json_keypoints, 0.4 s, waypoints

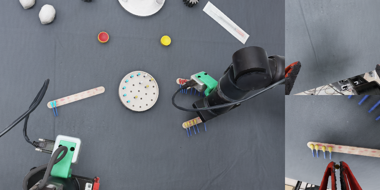R 305 -141 42, -37 -1 -93, 35 -93 -13, 4. L 198 193 122, 11 -23 -97, -23 -95 20, 99. Camera 300 191 719, 9 -24 -97, -3 -97 24
{"right": {"points": [349.6, -140.3, 153.6, 300.9, -129.9, 43.8, 309.4, -152.5, 40.6]}, "left": {"points": [184.9, 220.5, 237.7, 184.5, 136.4, 133.3, 212.2, 250.1, 109.8]}}

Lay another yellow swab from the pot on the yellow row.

{"right": {"points": [348.1, -140.7, 137.3, 300.5, -132.3, 27.0, 307.5, -150.9, 24.4]}}
